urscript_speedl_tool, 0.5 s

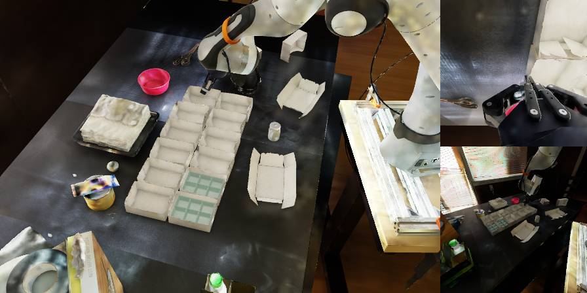R -58 883 1031, -38 92 11, -27 1 -96, 2. Camera 916, 0 76 65, 100 0 0

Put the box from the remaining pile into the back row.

speedl(in_tool([0.001, 0.000, -0.001, 0.00, 0.00, 0.00]), a=5)
rq_move(255)
